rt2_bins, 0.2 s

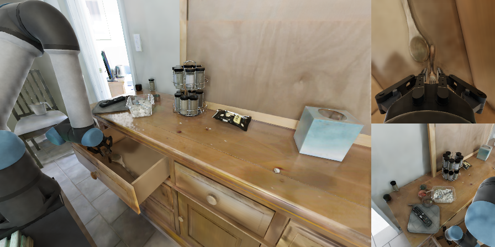R 292 272 -216, 19 3 -98, -96 21 -18, 28. Camera 132 -546 337, 62 62 -48, 70 -72 -2

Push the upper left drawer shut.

0 128 128 128 128 128 128 171
